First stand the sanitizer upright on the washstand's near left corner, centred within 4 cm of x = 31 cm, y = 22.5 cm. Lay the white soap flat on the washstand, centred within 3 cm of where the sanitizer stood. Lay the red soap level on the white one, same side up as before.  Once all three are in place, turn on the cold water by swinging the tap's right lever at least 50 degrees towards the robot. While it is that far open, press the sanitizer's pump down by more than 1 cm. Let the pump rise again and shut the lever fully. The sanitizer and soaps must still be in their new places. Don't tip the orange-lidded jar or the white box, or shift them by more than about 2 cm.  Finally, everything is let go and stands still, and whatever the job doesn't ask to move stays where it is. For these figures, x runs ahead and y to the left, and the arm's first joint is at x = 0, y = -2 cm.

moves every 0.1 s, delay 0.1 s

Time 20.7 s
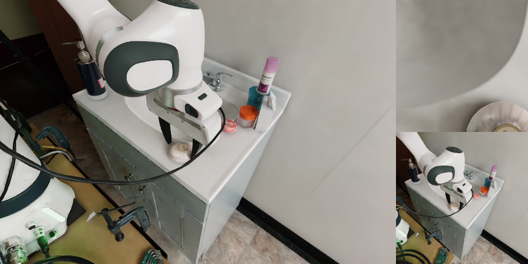C545 R494607338501600500578500437079e424458300

R500512500
R500510500
R500507500
R501505500
R500504500
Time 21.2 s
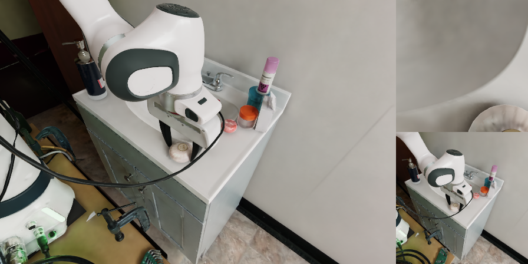C545 R494609338500600500578500437079e427459303

R500504500
R500503500
R500503500
hold
hold
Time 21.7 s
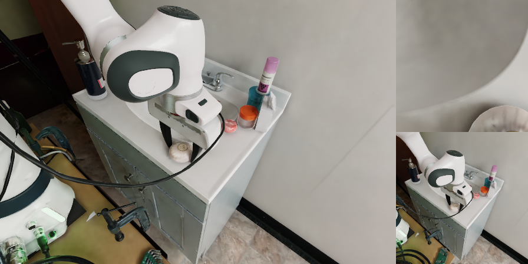C545 R494610338500600500578500437079e428459304

hold
hold
hold
hold
R499499500501500500460
R499499500501500500460
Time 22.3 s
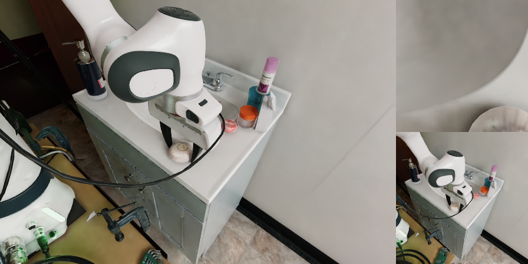C545 R494610338500600499578500437073e428459304

R499499500500500500460
R499499500500500500460
R499499500500500500460
R499487501
R499474501
R495468514
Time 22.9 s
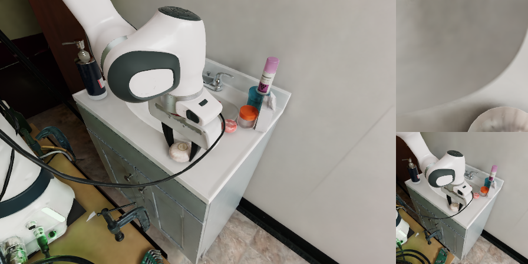C545 R495610339500600500578500438067e427459304

R490465525
R487467534
R484475539
R483483542
R483488543498502501490
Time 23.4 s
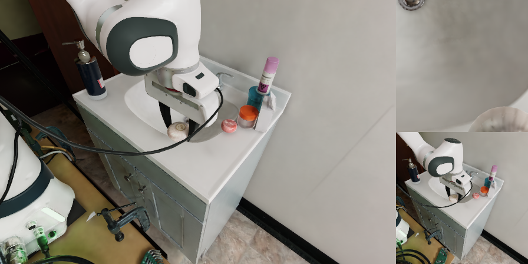C545 R492600350501600502579500439067e421458299

R486493532498503502490
R487495533497503502490
R488496535497503502490
R487497541496503502490
R489499533496503502490
